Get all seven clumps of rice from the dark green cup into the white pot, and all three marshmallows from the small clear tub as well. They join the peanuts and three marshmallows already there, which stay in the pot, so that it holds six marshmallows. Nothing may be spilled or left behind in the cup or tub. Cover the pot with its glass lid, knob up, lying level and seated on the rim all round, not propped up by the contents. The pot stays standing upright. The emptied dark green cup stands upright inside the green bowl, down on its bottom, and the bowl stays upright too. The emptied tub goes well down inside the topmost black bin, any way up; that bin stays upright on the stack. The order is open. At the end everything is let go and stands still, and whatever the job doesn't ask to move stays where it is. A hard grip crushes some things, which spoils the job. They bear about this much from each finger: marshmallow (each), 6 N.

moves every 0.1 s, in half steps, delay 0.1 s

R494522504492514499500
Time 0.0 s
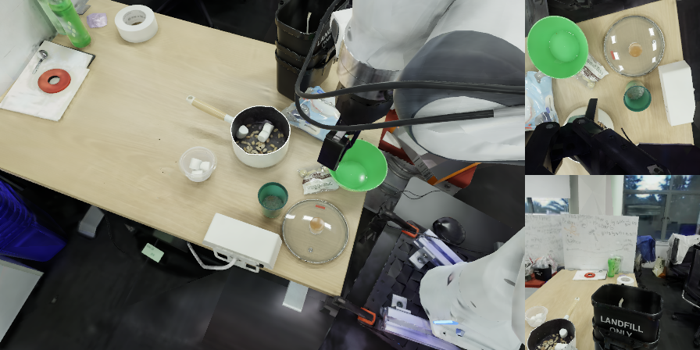C563 R537618322502600501442502418089e635540257

R487544508484528499500
R481562513475542498500
R475574519471548499500
R471578524471552499500
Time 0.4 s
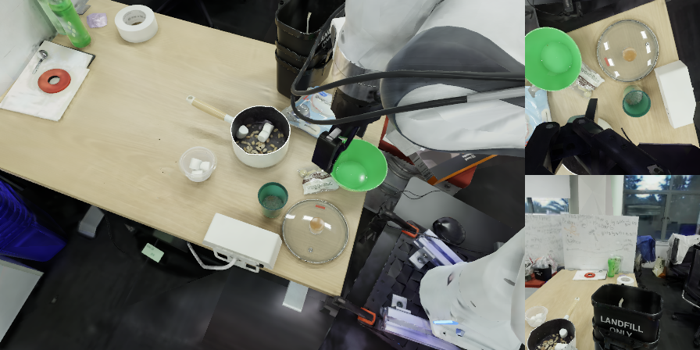C563 R536623322503600493433496426089e632539259

R469576524472552497500
R469574524472552497500
R470572522472552497500
R467570523472554497500
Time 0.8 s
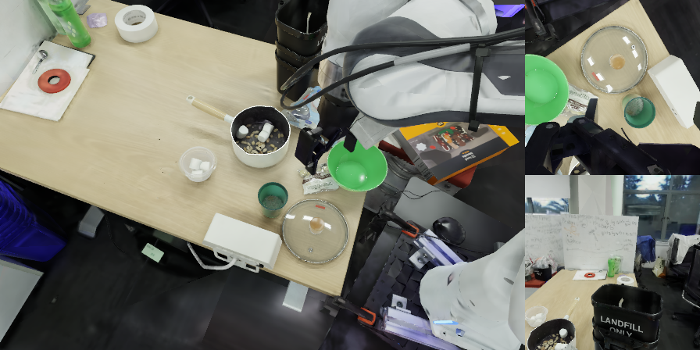C563 R533635324500597477417487445089e622536266

R467568525472554497500
R466568527472554497500
R466566527472552497500
R466566529470552497500
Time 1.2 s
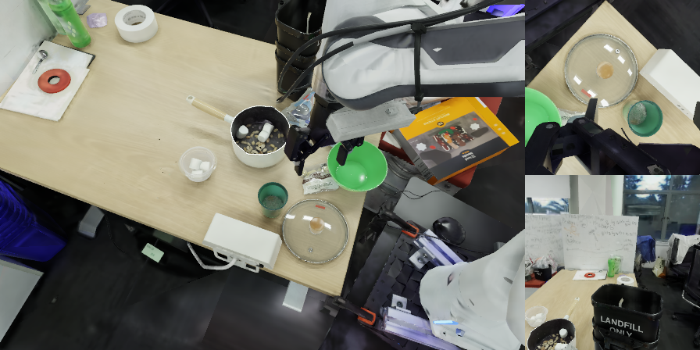C563 R530646326493593464406481470089e614534274

R465566531470552495500
R465568531470552495500
R464570533472552495500
R464570533472552495500
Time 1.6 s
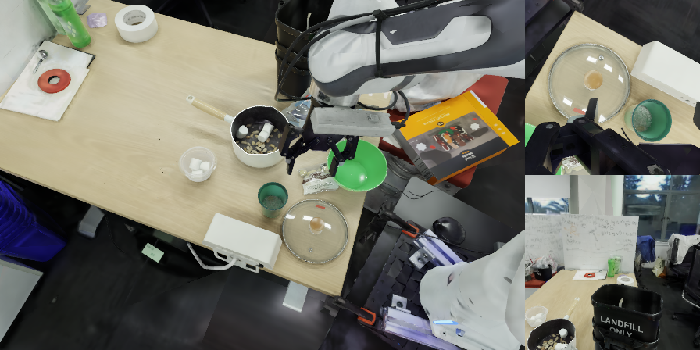C563 R527656328484587453402480497089e605535282

R466570533472552495500
R466570533470552495500
R466570533470552495500
R466572533470552495500
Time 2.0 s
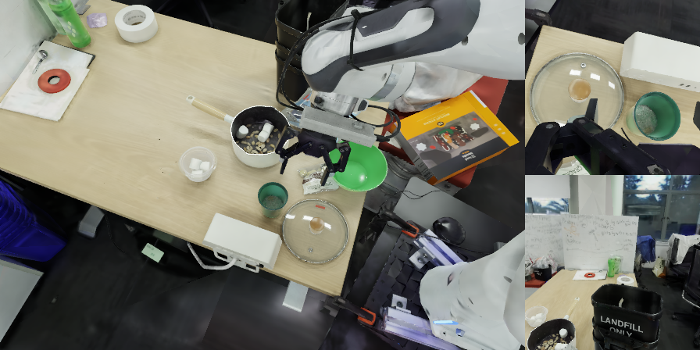C563 R523666330472579446405482524089e596537290

R466572535471552493500
R468570534473548493500
R471562533477542495500
R476552530480536496500
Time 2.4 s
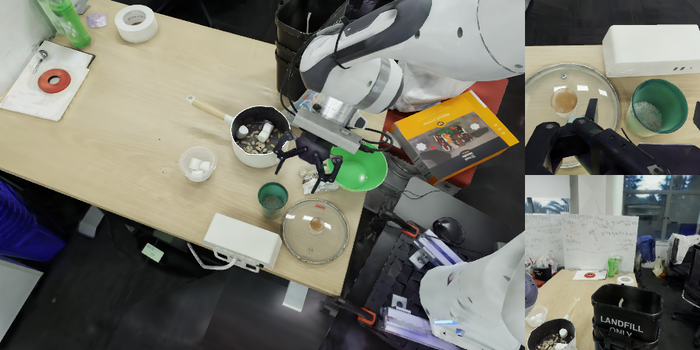C563 R520677332459572443413489548089e588541299

R479534527487526496500
R481526525489522496500
R482520524489520496500
R483518522490520497500
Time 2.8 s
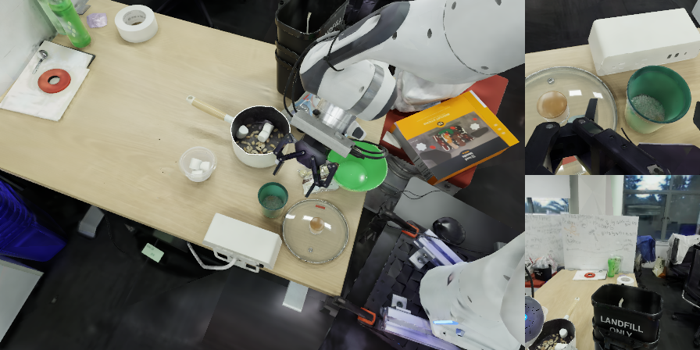C563 R518683334453568443420494559089e583545304

R483518520490520497500
R484518518490518497500
R484518518490518497500
R484518518490516497500
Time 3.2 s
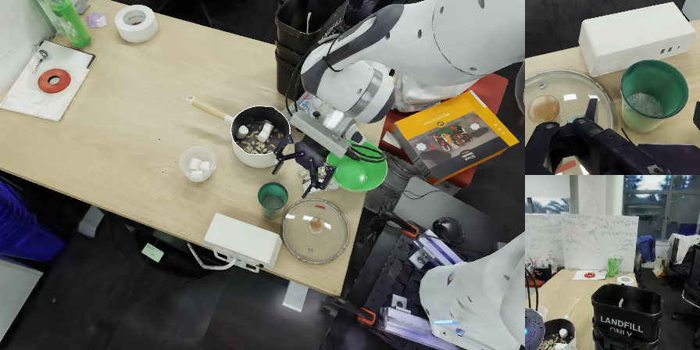C563 R517685335449566444424497565089e581547306

R486514517492514498500
R489508515494510498500
R489504513496506499500
R487500513496506499500
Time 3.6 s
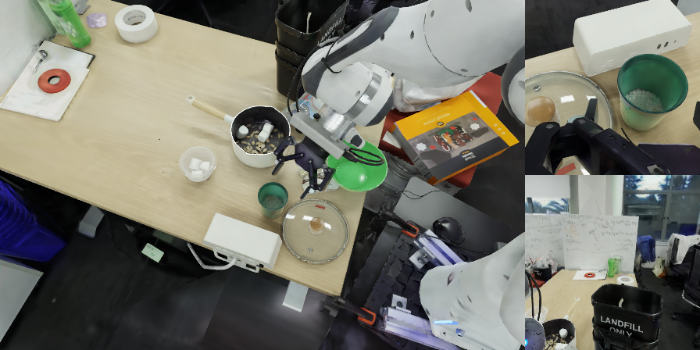C563 R517688335447565445427499568089e580548308

R488498511
R488498511
R491498508
R494500504
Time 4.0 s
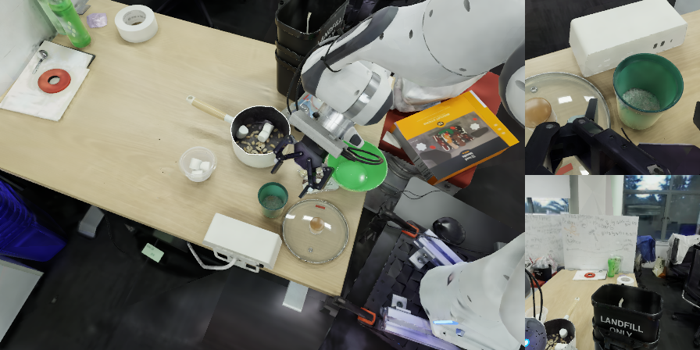C563 R516688336447565445428500570089e580548308

hold
hold
hold
hold
